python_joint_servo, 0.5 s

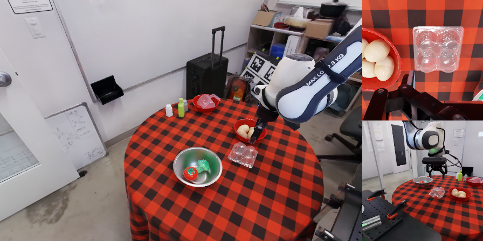R joints -27 23 13 -137 -6 169 -23, 525 -95 156, 17 4 -98, -24 97 0, 88. Camera 305 489 699, 58 -52 -63, -68 -73 -4
arm.servo_j([-0.470, 0.401, 0.234, -2.397, -0.106, 2.948, -0.405])
arm.gripper.move(0.088)

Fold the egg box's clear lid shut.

finish()
